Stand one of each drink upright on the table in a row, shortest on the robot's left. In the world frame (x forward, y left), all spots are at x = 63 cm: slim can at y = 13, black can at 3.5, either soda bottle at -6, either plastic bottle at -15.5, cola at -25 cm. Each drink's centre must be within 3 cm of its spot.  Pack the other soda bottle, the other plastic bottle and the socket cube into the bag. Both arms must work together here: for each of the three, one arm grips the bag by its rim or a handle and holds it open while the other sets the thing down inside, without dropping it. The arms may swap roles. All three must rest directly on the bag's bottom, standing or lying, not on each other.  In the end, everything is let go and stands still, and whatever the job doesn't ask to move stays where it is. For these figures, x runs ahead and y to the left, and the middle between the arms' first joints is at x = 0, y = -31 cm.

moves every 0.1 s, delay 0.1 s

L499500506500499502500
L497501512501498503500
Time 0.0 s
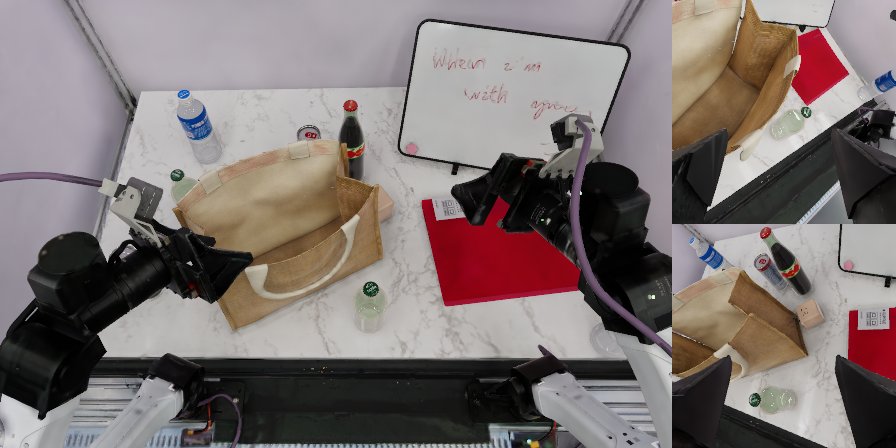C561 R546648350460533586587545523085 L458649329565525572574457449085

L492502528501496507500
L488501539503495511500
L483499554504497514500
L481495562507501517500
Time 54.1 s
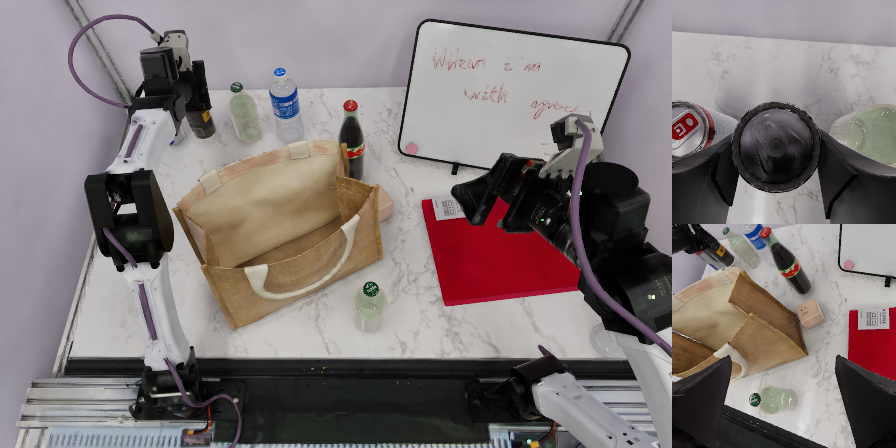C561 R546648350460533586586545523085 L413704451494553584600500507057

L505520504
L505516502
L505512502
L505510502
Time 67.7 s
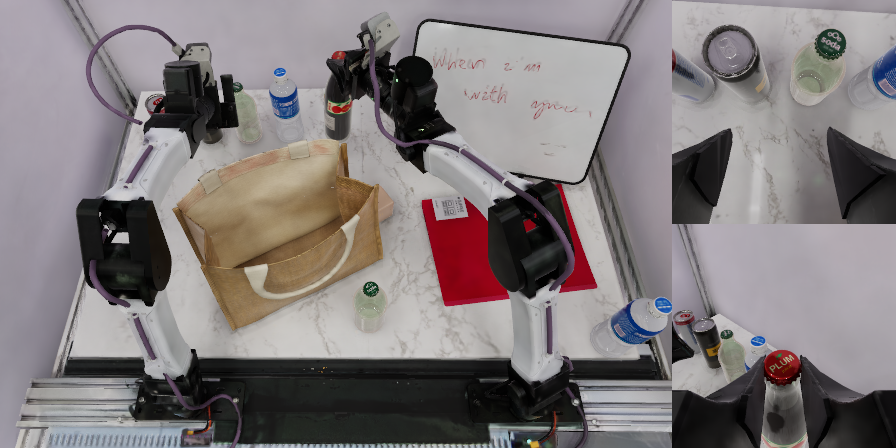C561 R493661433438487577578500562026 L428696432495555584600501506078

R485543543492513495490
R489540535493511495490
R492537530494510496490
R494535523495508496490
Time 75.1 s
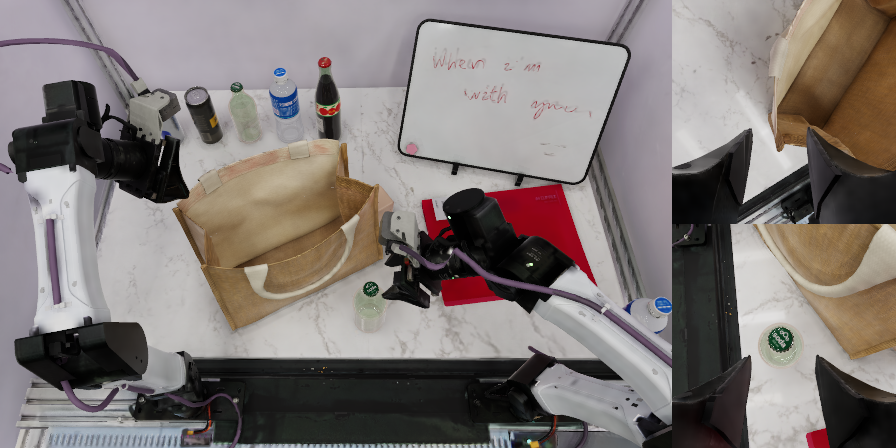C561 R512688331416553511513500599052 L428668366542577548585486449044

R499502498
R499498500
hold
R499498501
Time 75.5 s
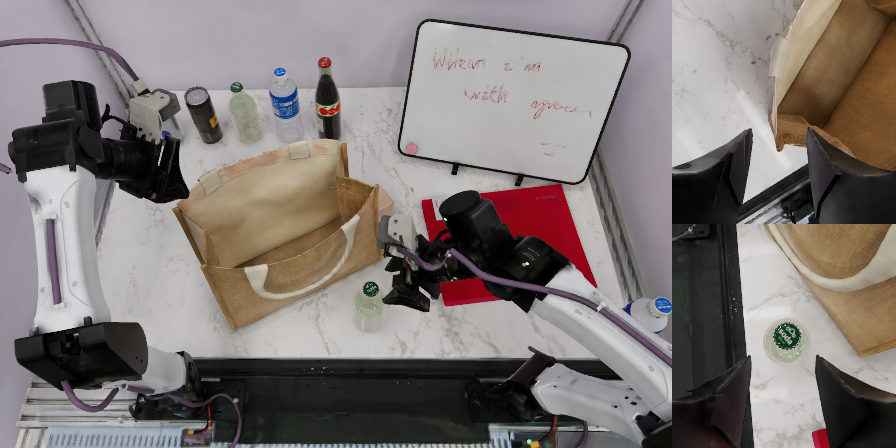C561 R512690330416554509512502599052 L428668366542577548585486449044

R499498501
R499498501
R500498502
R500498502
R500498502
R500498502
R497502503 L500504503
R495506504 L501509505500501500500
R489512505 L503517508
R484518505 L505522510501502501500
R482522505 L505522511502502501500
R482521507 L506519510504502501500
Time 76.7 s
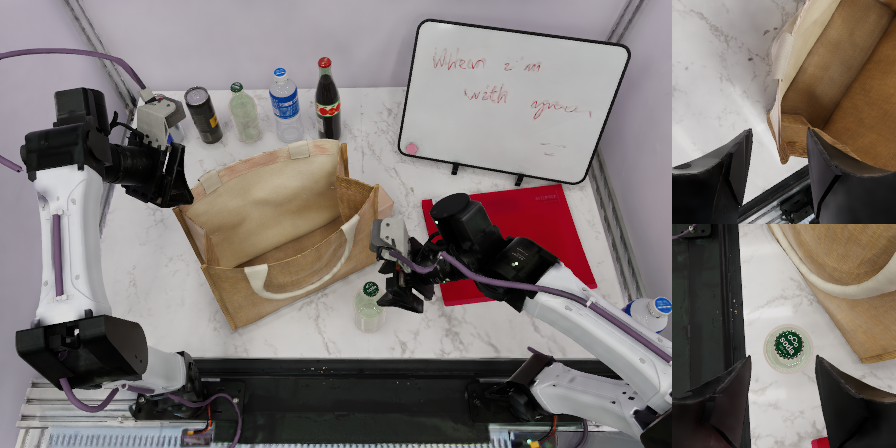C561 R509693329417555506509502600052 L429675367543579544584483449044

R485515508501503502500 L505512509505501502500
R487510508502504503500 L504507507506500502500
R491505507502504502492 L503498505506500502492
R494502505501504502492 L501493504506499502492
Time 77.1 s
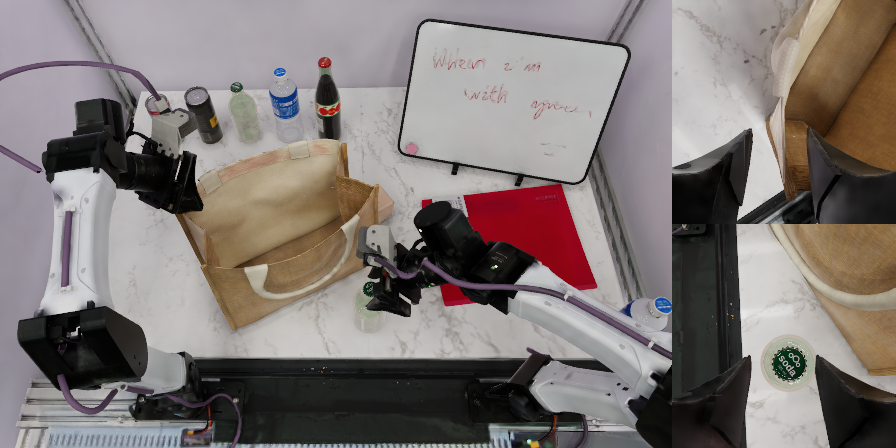C561 R505699330417555506509502600051 L430682369544579543583482447043

R497501505500503501494 L500491503506499502494
R499502505500503501500 L500492501505499501500
R500502504500503501500 L501492500504499501500
R500502504500503501500 L501493499503499501500
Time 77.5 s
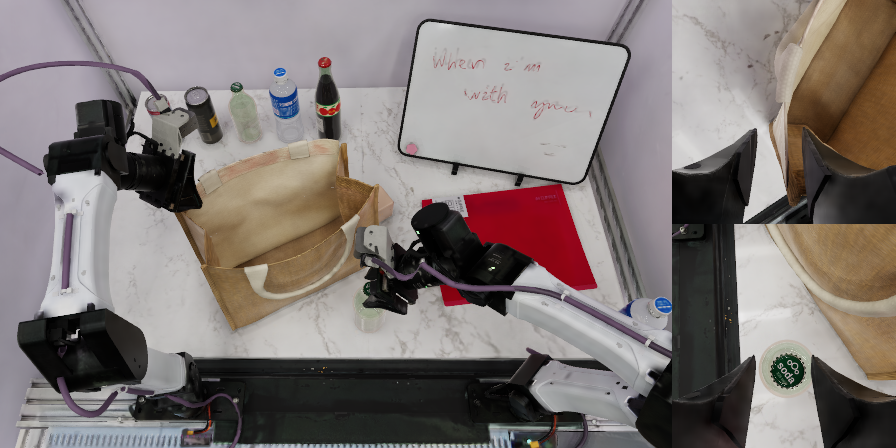C561 R504699330416554507509501600045 L430682370543578545583484447036

R500502503500503500460 L501493500503500501463
R501501502500502500460 L501496500502500501463
R500500502500501500468 L500498501501500501477
R501500500500501500476 L499499501500500501494
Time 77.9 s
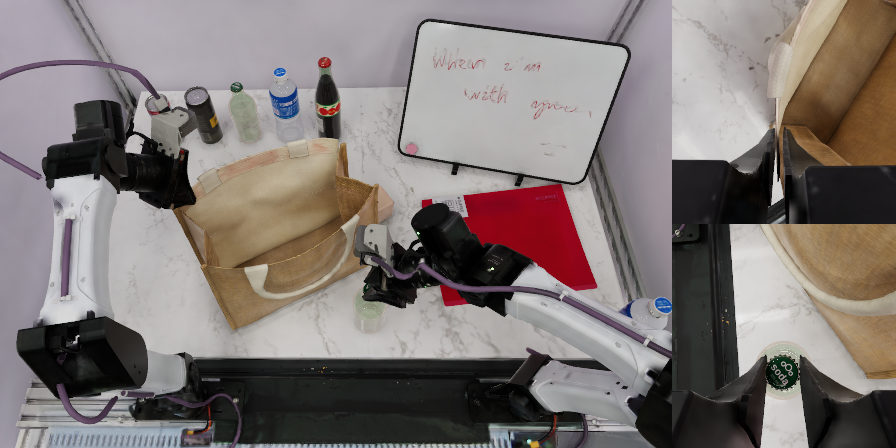C561 R504699331416554509511501599025 L431681369543577547583486447007

R500500500500500500476 L499499501500500501493
R500500500500500500476 L499499501500500501493
R501496500 L497500504497500499493
R501492500 L495501507494500497493
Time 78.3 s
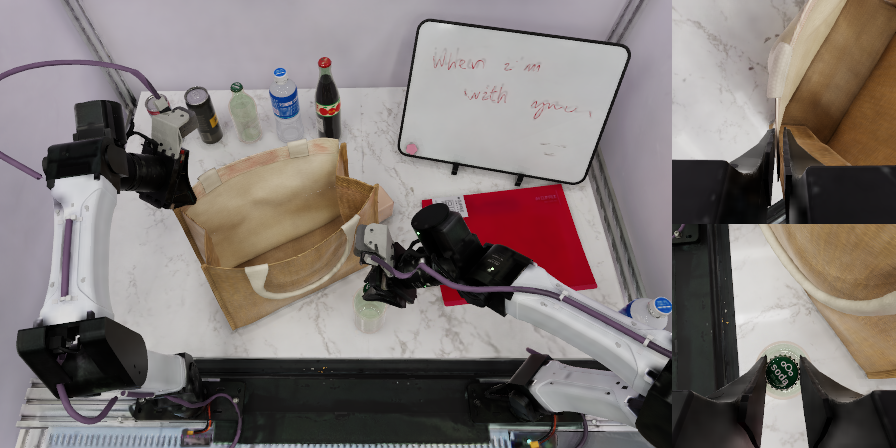C561 R504699331416554509512502599025 L431681369543577547583486447007

R500484499 L492503513489500494493
R500476499 L491506517484500491493
R500472499 L492506513483500490493
R499469501 L495506506484501491493
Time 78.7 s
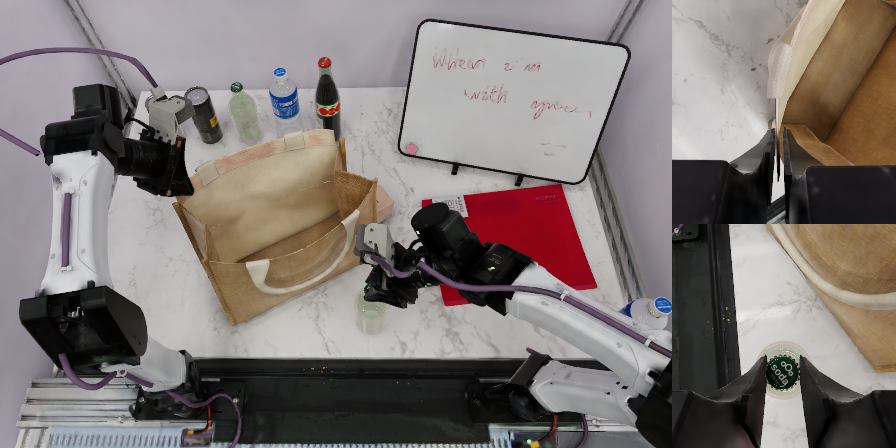C561 R505699331418556509512503599025 L429681375545580541584479449007

R495470502503499504490 L500504496489502493493
R492470504504498506490 L502502491492502495493
R490470505505498507490 L502502490494502495493
R490470506505498507490 L502501491495502496493
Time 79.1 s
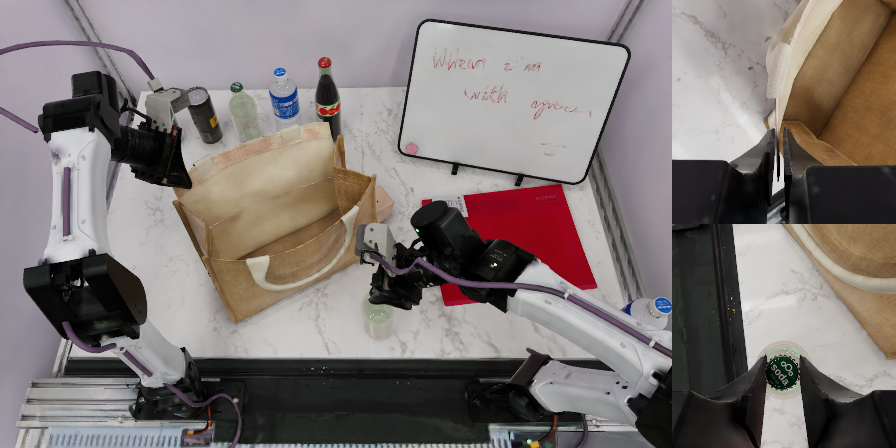C561 R507699330420559507513505599025 L427682378547581535583472451007

R489470505506498507490 L501502492495502496493
R489470506506498508490 L501502493495502496493
R489471506506498508490 L501502494496501496493
R491475505505498507490 L502501495497501497493
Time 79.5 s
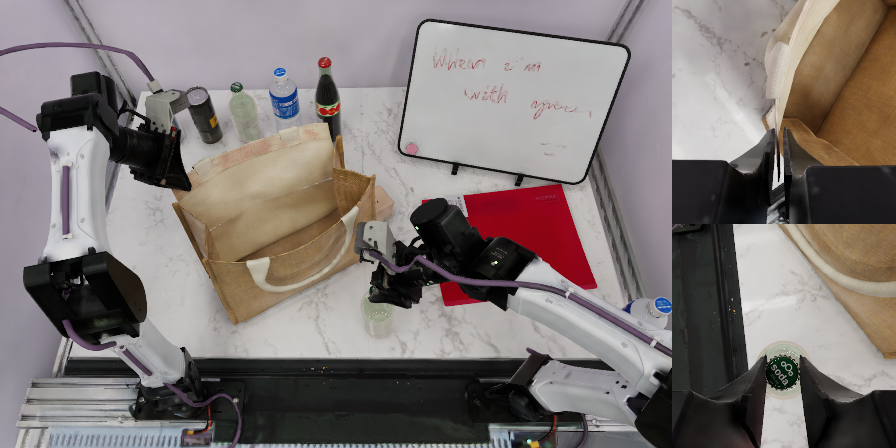C561 R506697330420559508513505599025 L427682377549581533582470452007

R493483503504498506490 L503500496
R495490500503498504490 L504500497
R497495499502498503490 L503500498
R498497499 L503500499
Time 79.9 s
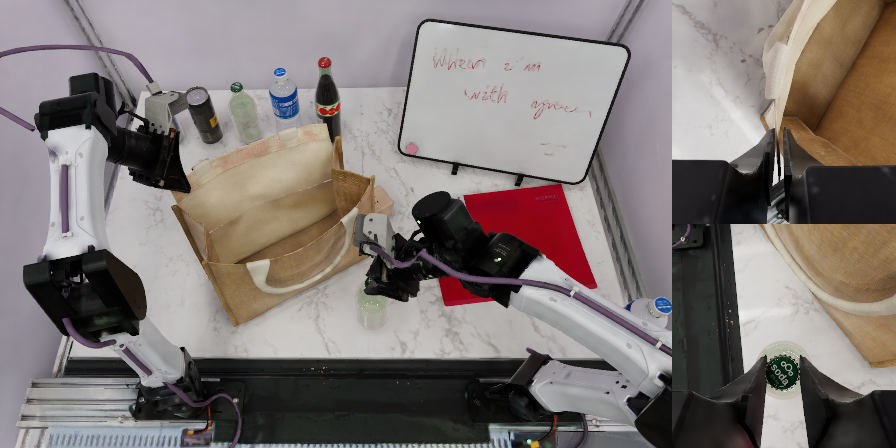C561 R504692331418556509513502599025 L427682376550581531582469451007

R499497499 L502500500
R499498499 L502500501
L502500501
hold
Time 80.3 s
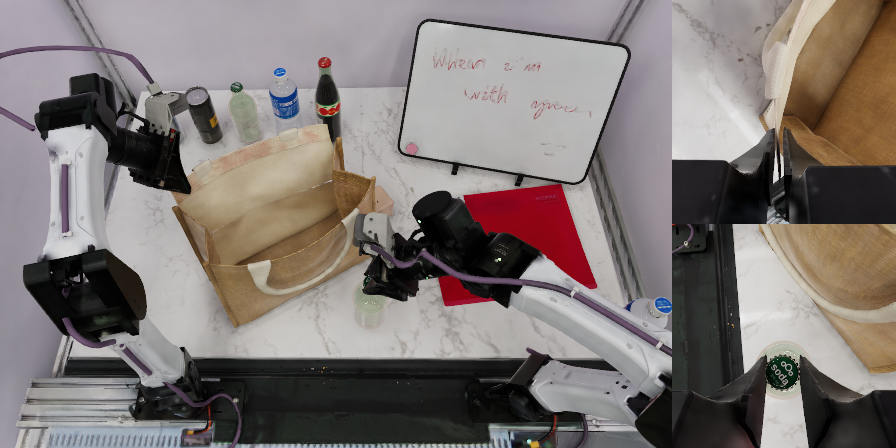C561 R504691331416554509512502599025 L427682375550581530581468452007

R501502500
R501503500
R501504500
R501504499
R501504499
R501498500
R501492500499501499490
R499478501499503499490
R498464502499504499490
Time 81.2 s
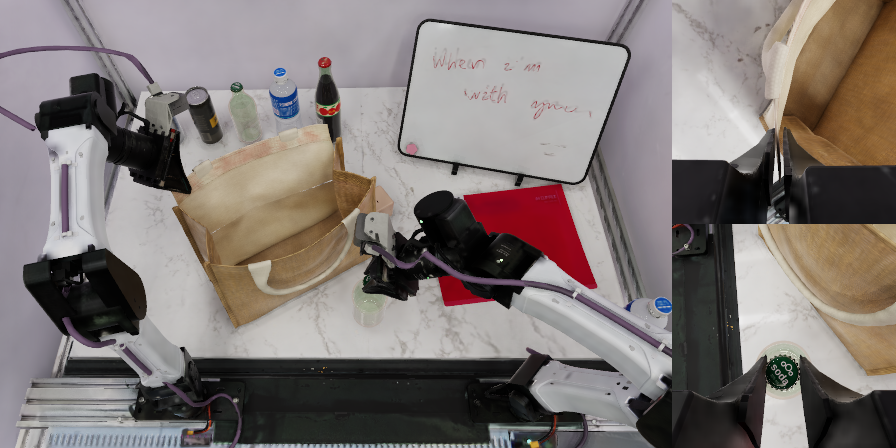C561 R504690331416553509512501599025 L427682375550581530581467452007

R497444503500507499490
R496433505500509499490
R498433505498512497490
R501438505495514495490
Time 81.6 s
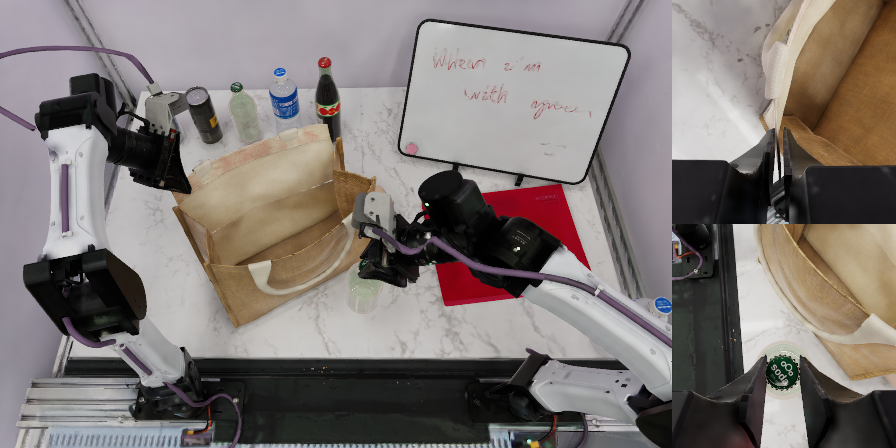C561 R502672332414549513513497599025 L427682375550581530581467452007

R504446504494515494490
R506452504493516493490
R507456505494516494490
R507457507494517495490
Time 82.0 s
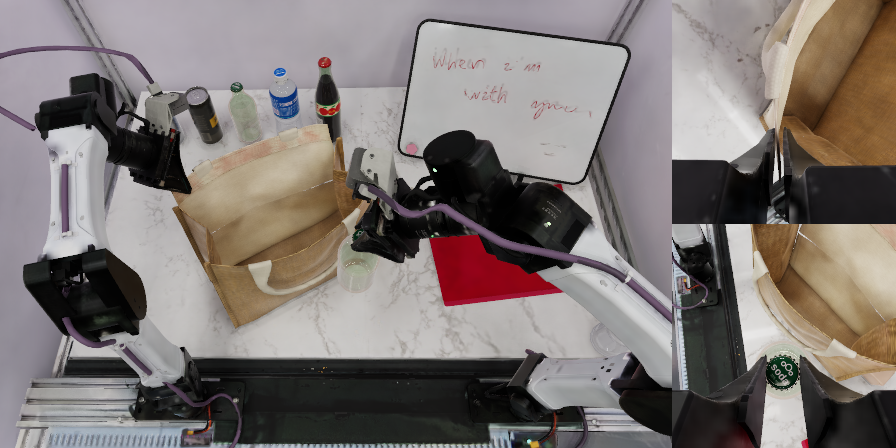C561 R500650333415548520521497598025 L428682375551581530581467452007

R504460510496517498490
R502462512496517500490
R497467515498516502490
R493469518499516504490
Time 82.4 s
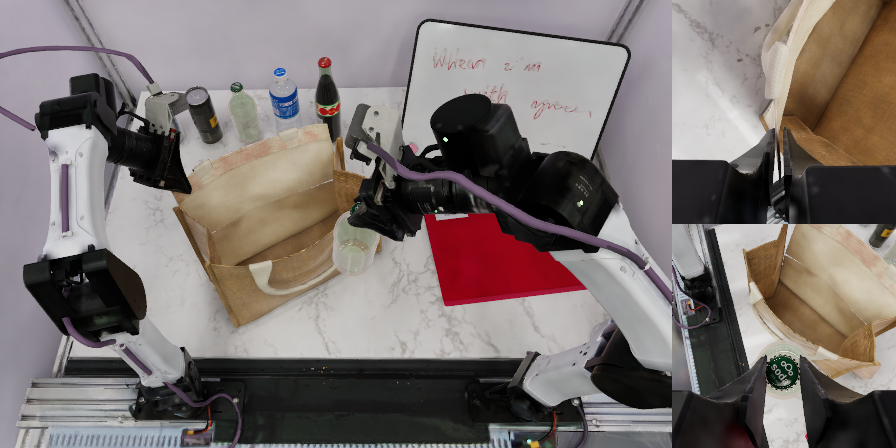C561 R499633334415546528530498595025 L428682375551581530581467452007

R485472525501514507490
R479473530503513509490
R471479536504511509490
R464481541506509510490
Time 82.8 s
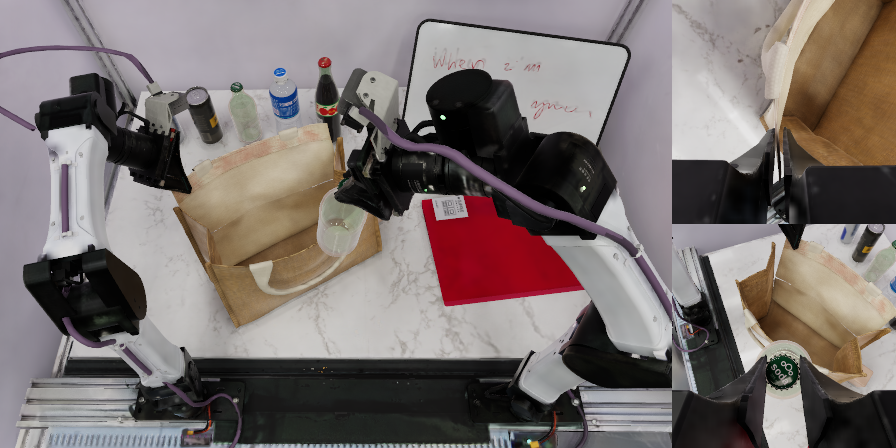C561 R495625338415541534537499593025 L428682375551581531581467452007

R458488543507506510490
R456493543507504509490
R456505539505501506490
R455516535503498502490
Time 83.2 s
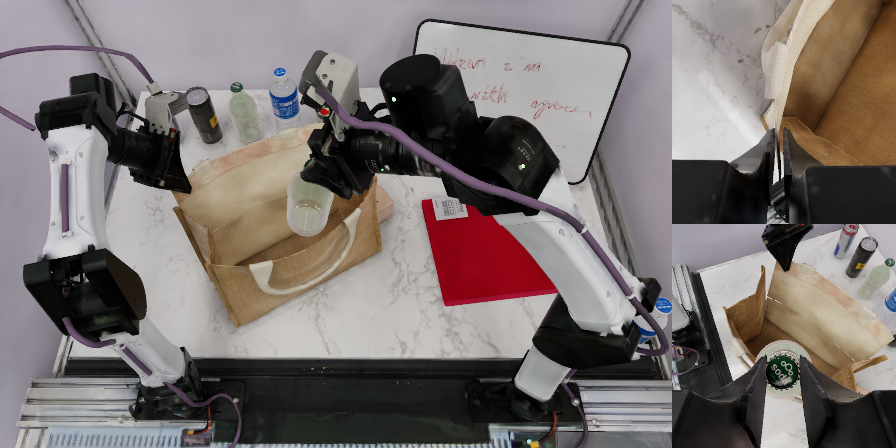C561 R484628347415538536538498592025 L428682376551581531581467452007

R453532528501492498490
R452545523500488495490
R451553513500482493490
R451559505500477493490
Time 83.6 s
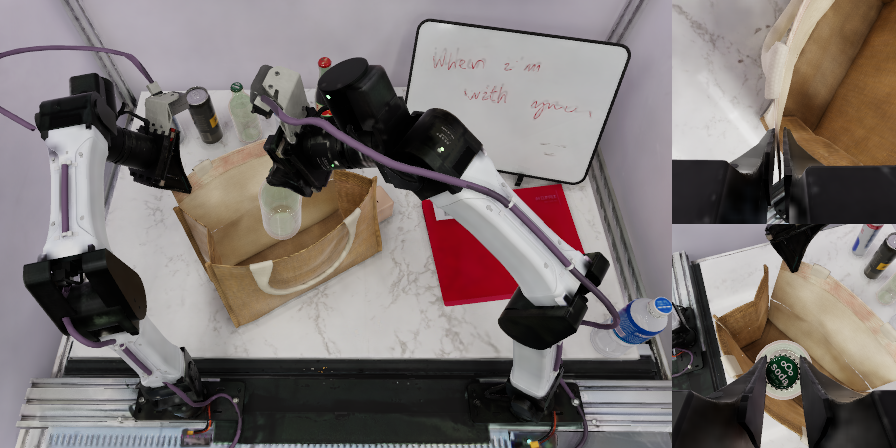C561 R470642353414545526529500596025 L428682376551581531581467452007

R451562497500472494490
R451563490500469496490
R454559486501468499490
R457553483501469501490
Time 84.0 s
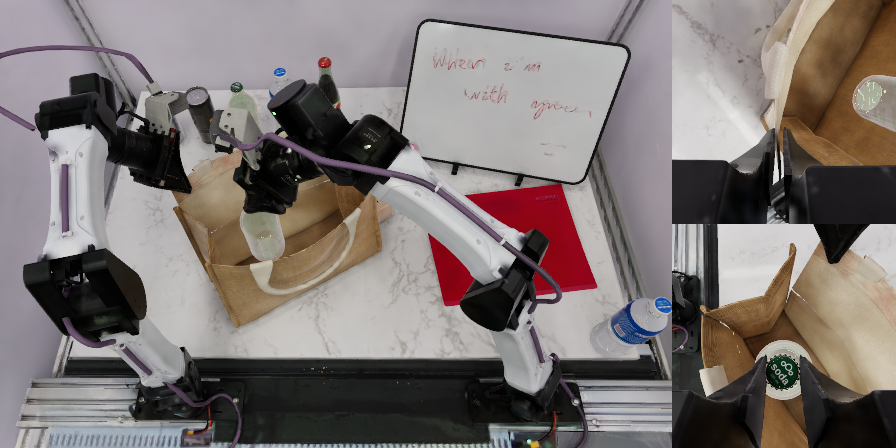C561 R457665354416554502505503600025 L428682376551581531581467452007

R464542482502473503490
R470534483502477504490
R479525486502483505490
R486519490502488505490
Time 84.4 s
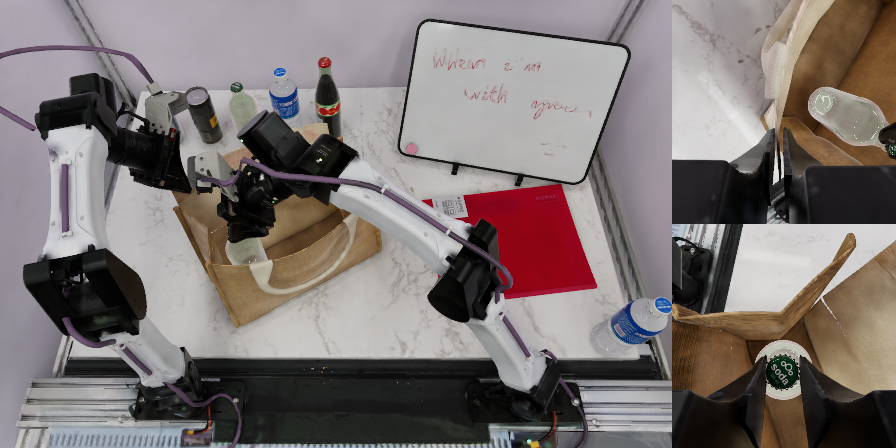C561 R446683351419556482481505598025 L428682376551581531581468452007

R491520493501492504490
R495526494500495502490
R498523494499496501490
R499516494500497502490
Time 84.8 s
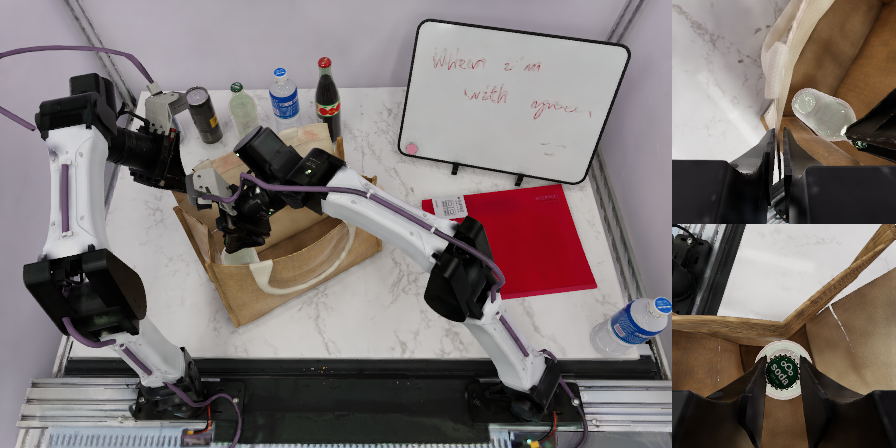C561 R444693350420555477474503597025 L428682376551581531581467452007

R499503494501498504490
R499498495501498505490
R502500494
R504502494
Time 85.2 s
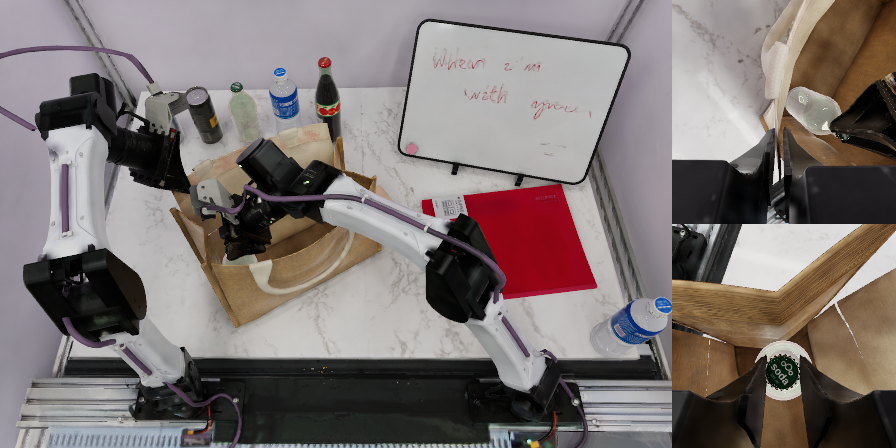C561 R442698350419553476473502596025 L428682376551581531581467452007

R505502494
R505502494
R507502493498500497490
R507502493498500497490
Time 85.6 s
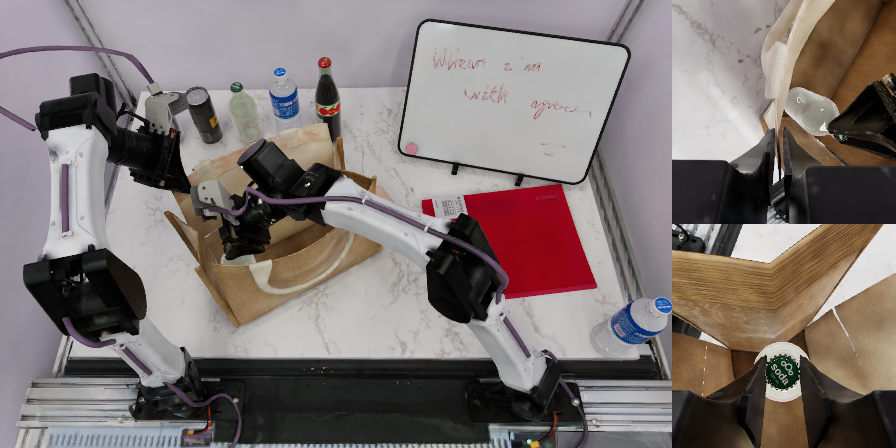C561 R442698351417551476472500596025 L428682376551581531581467452007

R507502493498500497490
R507502493498500496490
R507502493498500496490
R507502494498500496490
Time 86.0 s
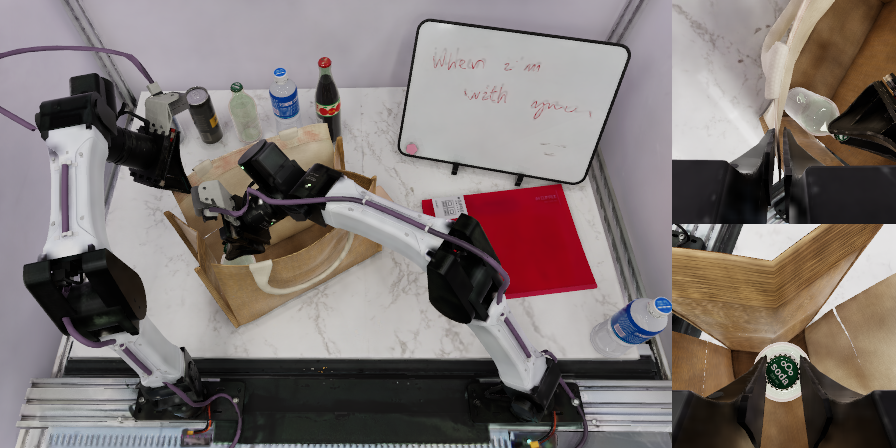C561 R442698350417551476472499596025 L428682376551581531581467452007

R506502494498500496490
R506502495498500497490
R505502495498500497490
R504502496
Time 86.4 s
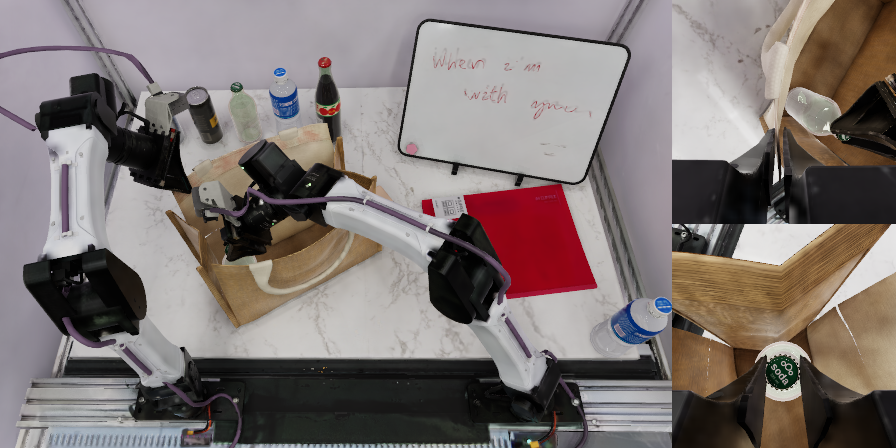C561 R443698350418552476472500596025 L428682376551581531581467452007

R502502498
hold
hold
hold
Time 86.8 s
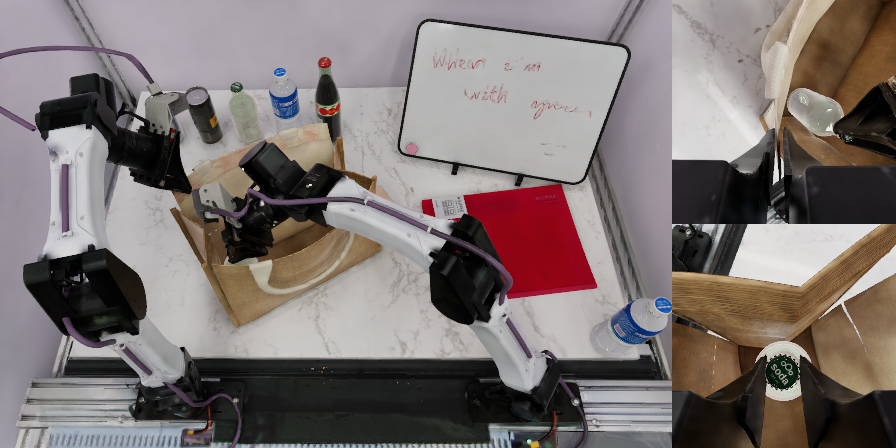C561 R443698349419553475471501596025 L428682375551581531581467452007

R500501500500500500524
R500501500500500500524
R500501501500500500522
R500504501
R500509502
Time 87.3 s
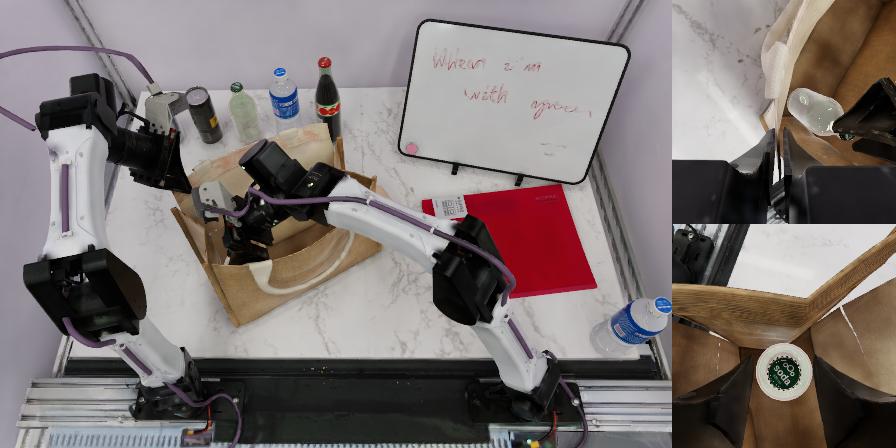C561 R443696348418552475471500596048 L428682375551581531581467452007

R500510502
R499509502
R503505503
R508500504
R514494506
R519487507
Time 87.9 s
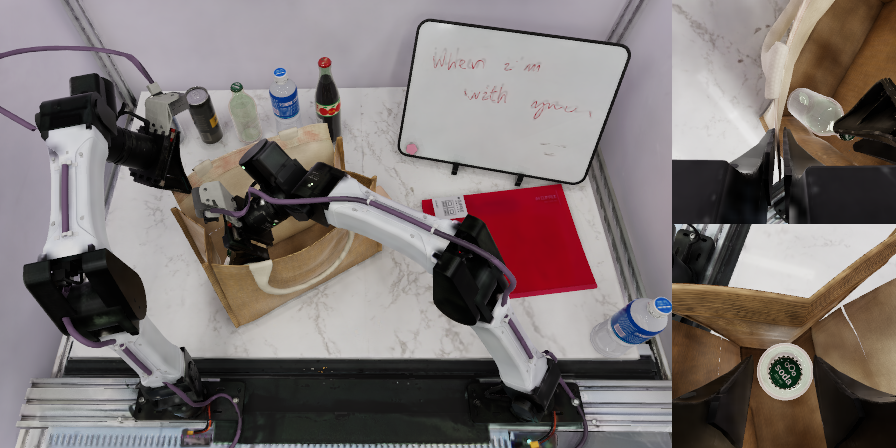C561 R444696348418552475471501596048 L428682375551581531581467452007

R522479510
R525471514501501501500
R523466518502502502500
R520463521503503504500
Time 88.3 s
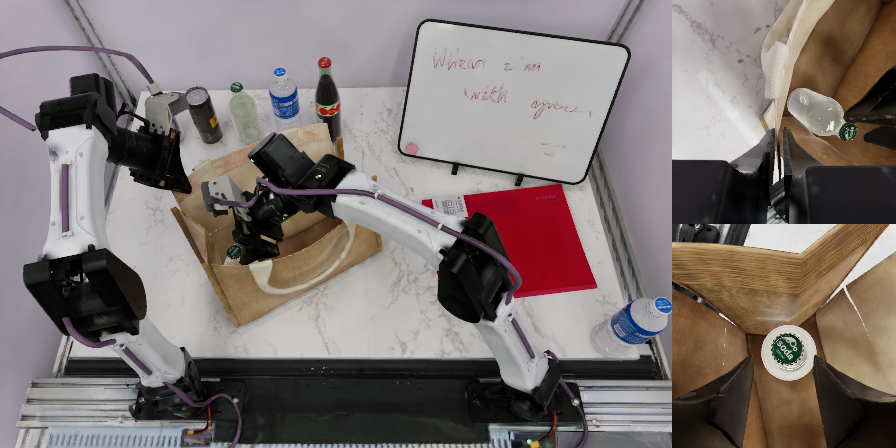C561 R449695350420554474472505596048 L428682375551581531581467452007

R519462526503505504510
R520463529502507504510
R526458534502511504524
R533453538502514503517
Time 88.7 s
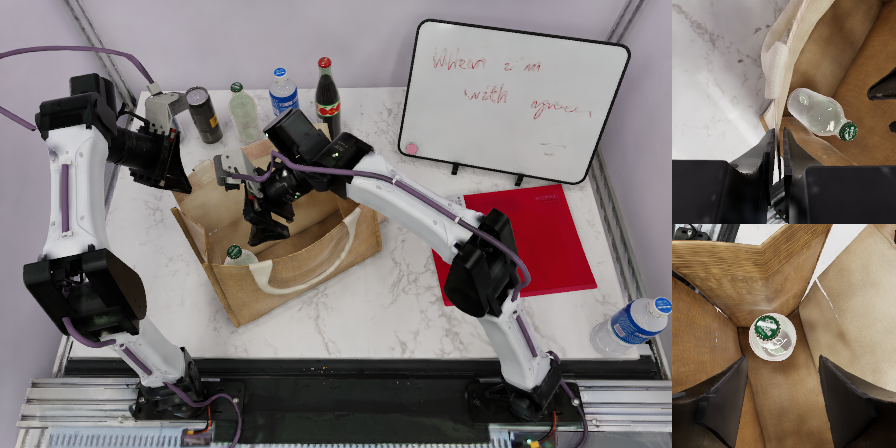C561 R454686357417552479477503597060 L428682375551581531581467452007

R545447542500519502523
R555439547500524501512
R567446549499529498508
R574457551498532495500
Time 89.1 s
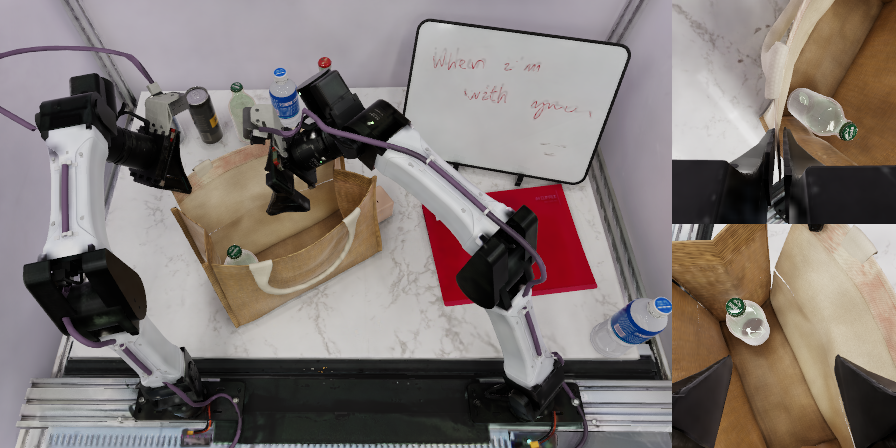C561 R466673370413549493493502600084 L428682375551581531581467452007

R577477548496533491500
R577491546495534489500
R572507541494532486500
R569515537493530485500
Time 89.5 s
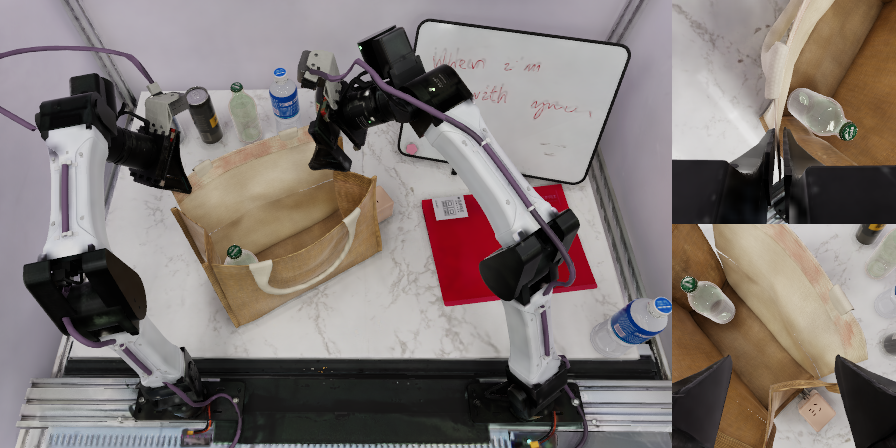C561 R487664384418554517522504597084 L428682375551581531581467452007

R564525531493528483500
R562531527493526482500
R560545521491526479500
R560559515487526475500
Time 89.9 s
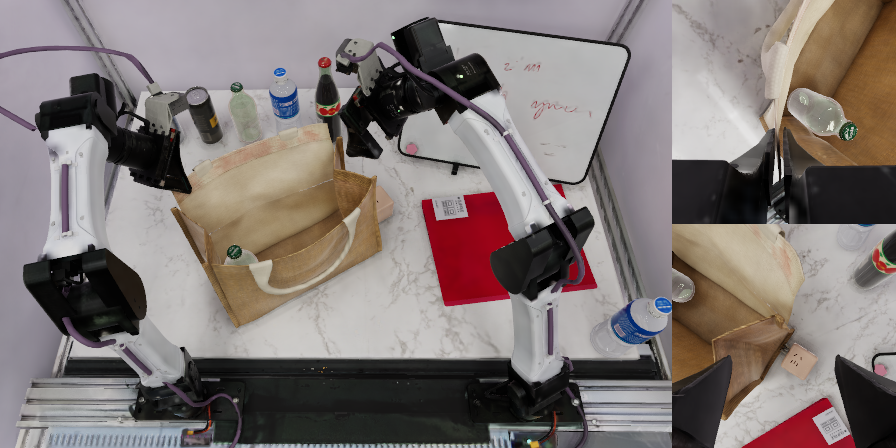C561 R505671393432567531546505589084 L428682375551581531581467452007

R551565506485525474500
R542564500485525474500
R528564495485523476500
R519563491485522478500
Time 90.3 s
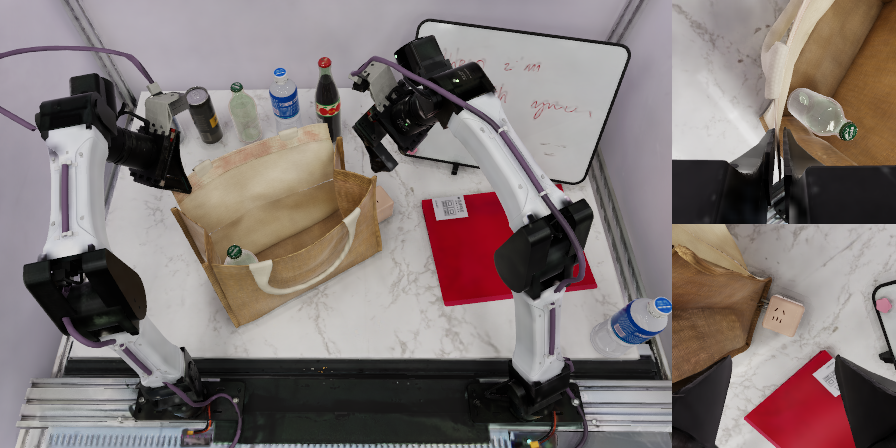C561 R517687394454583532564505577084 L428682375551581531581467452007

R508561488486521480500
R501562486486520482500
R500557487487519484500
R501551489489518486500
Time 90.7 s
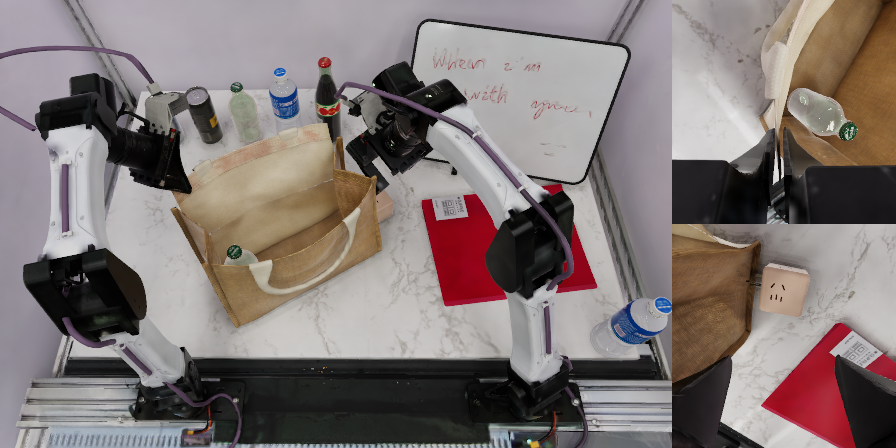C561 R518701389472592526575504566084 L428682375551581531581467452007

R502541492491515488500
R499535490492513491500
R499527493494509492500
R504522496495507493500
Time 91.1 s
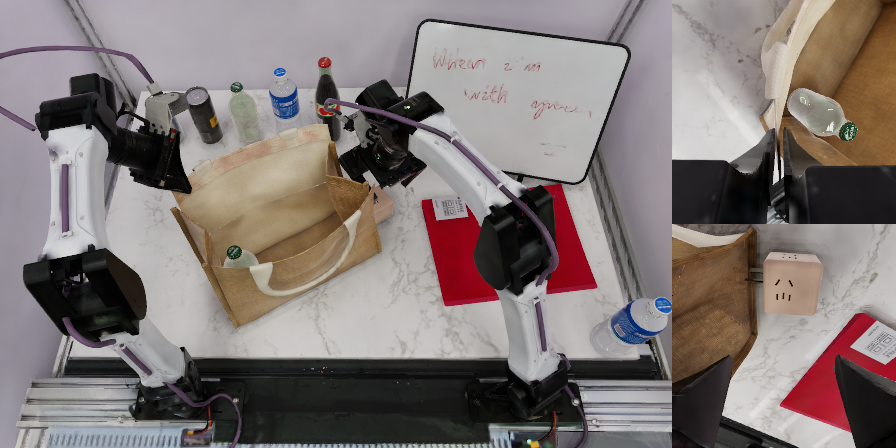C561 R516709386480596521582504557084 L428682375551581531581467452007

R508518500497505493500
R509516500497504494500
R509516500497503494500
R509516500497503494500
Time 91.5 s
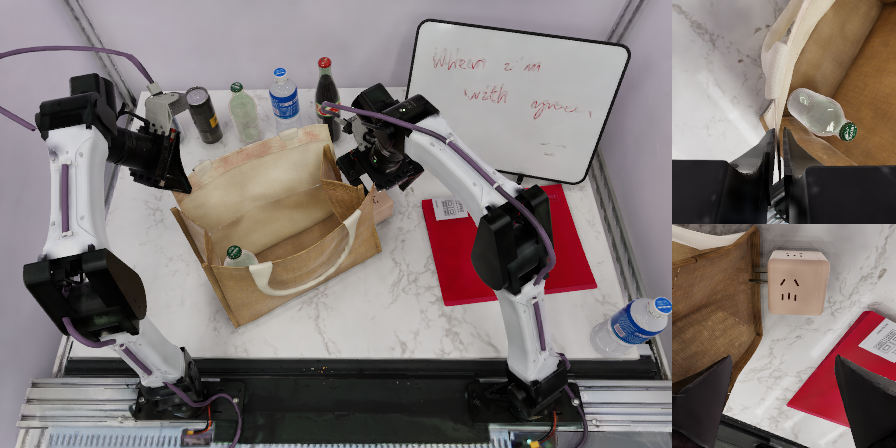C561 R515711385482596521584504554084 L428682375551581531581467452007

R508515500497503494500
R507512499498502495500
R505506499499501497500
R503500499
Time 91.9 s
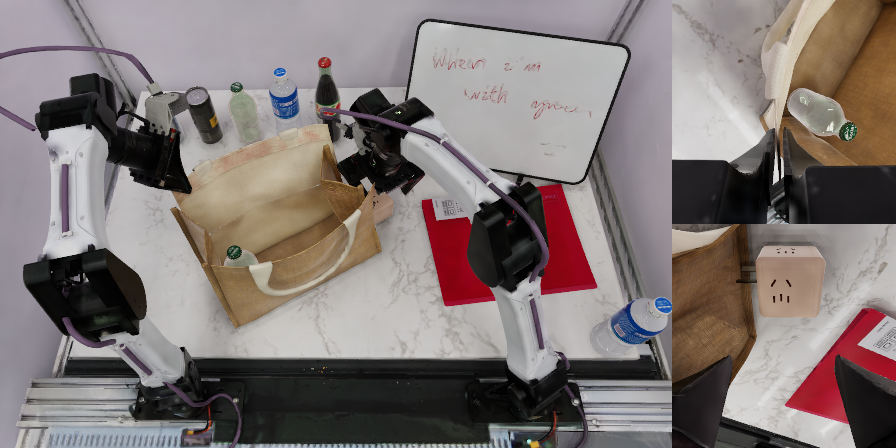C561 R517715385487597519585501552084 L428682375551581531581467452007

R500496501
R499496501
R499496500
R499496501
R499496501
R499496501
R499496501
R499496501
R499497501
R497501505
R496506509
R492516516501501501500
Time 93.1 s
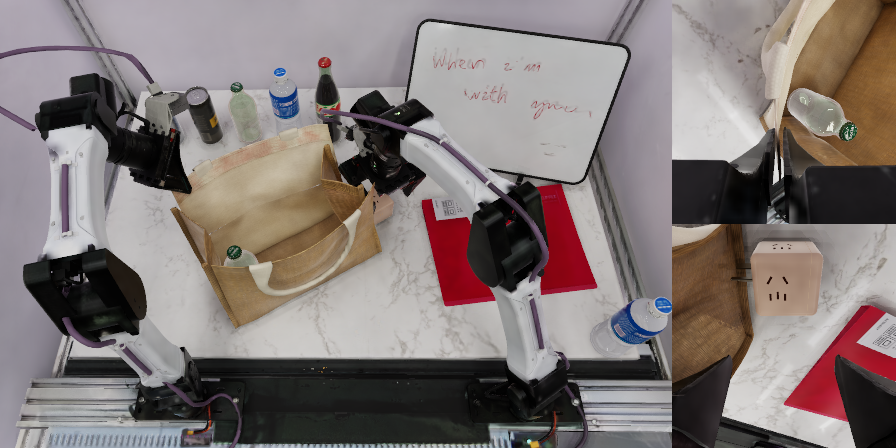C561 R517715385488598518585501552084 L428682375551581531581467452007

R489526523
R488535525
R488537524
R490530521
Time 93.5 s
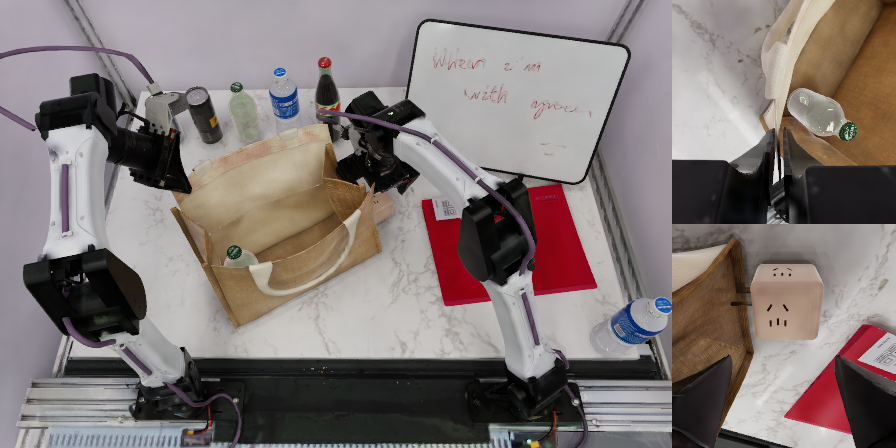C561 R515721389488598518585501552084 L428682375551581531581467452007

R491521520
R492514518503501502492
R494511515503501502492
R496510512503501502494
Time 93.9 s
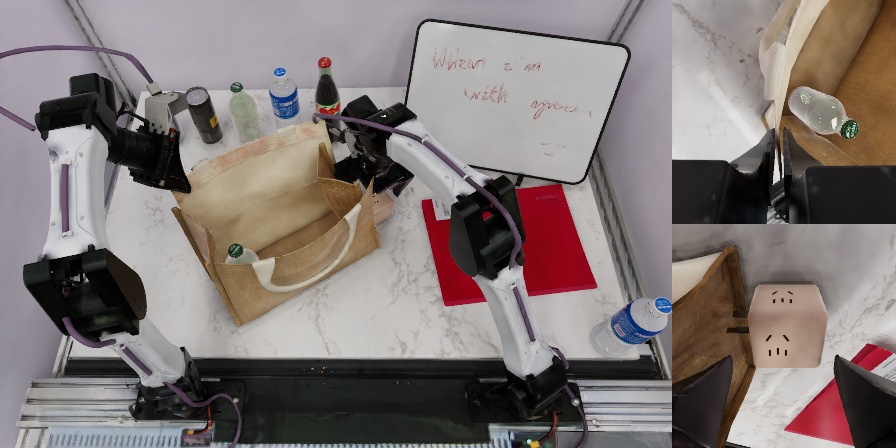C561 R513726391489598517585501552080 L427682376550581531582468452007

R496509511503501502500
R496509511503501502500
R497509511
R497509509502501501460
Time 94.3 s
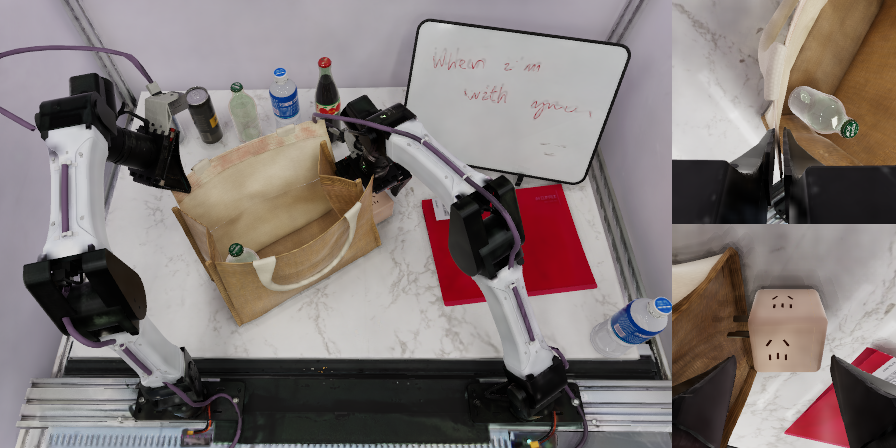C561 R513726392488598518585501552077 L427682376550581531582468452007

R499508506501501500460
R501507503499500500460
R501508499498500499460
R502509496497500499463
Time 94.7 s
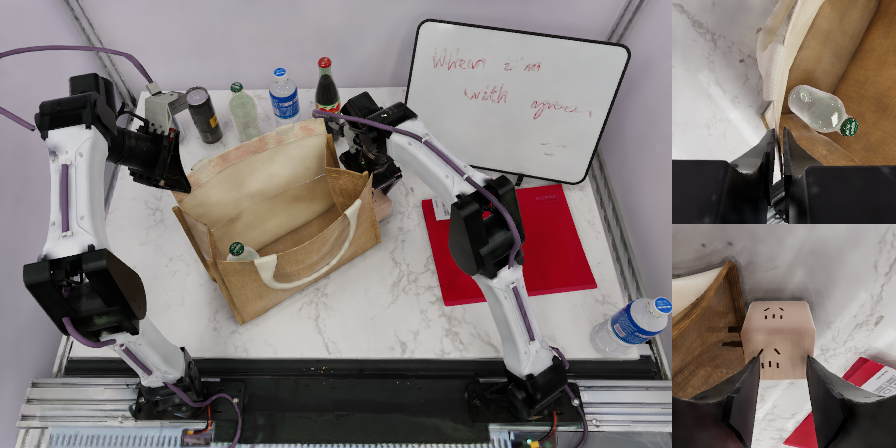C561 R512725396487596523586500551030 L427682376550581531582468452007

R501509493496499498477
R499509491495499499493
R499509490495499499500
R499509490495499499500
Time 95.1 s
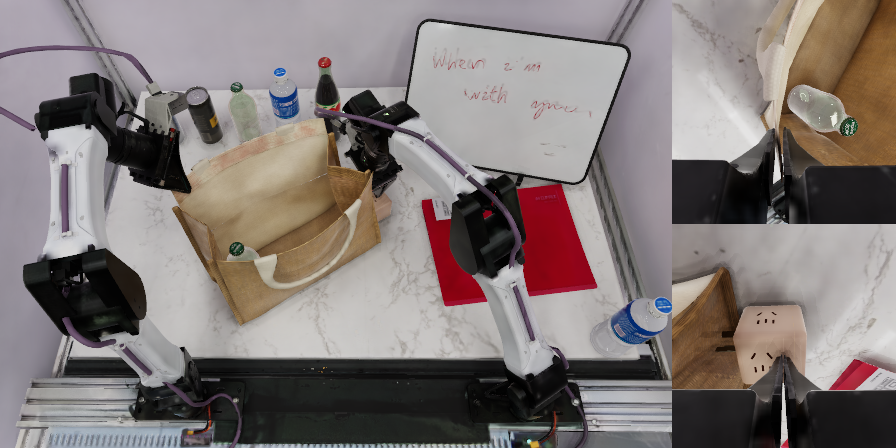C561 R513725397487596524586499550000 L427682376550581531582467452007

R499509490495499499500
R499505490495499499500
R500500491495499499500
R501492491495499499500
R501484491495499499500
R501480491496499499500
R502477491497499499500
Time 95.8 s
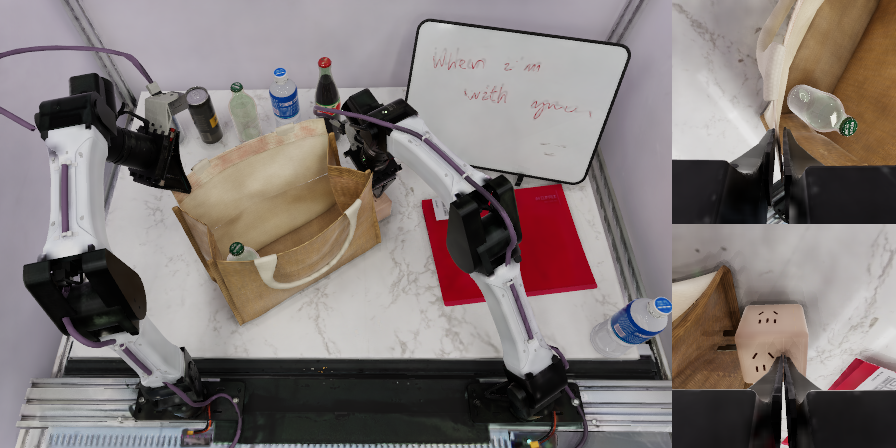C561 R513725397487597521586500551000 L427682376550581531582467452007

R502478493
R502480494
R502484495
R501487495
